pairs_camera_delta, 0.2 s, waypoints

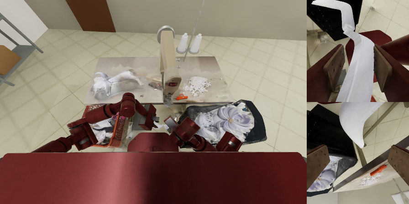R 143 143 647, 19 1 98, -65 -75 13, 74. L 20 147 646, 48 58 66, -22 81 -55, 31. Base. Head 0 63. Camera 703, 0 -45 -89

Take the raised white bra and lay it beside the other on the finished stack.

R: position x=+1 y=-3 z=-2 rotation rx=+0.4 ry=+0.3 rz=-0.1 | L: position x=+0 y=+0 z=+0 rotation rx=-0.1 ry=+0.0 rz=+0.0 grip=-31 | base forward=+0 left=+0 turn_left=+0.0 | head pan=+0.0 tilt=-0.1
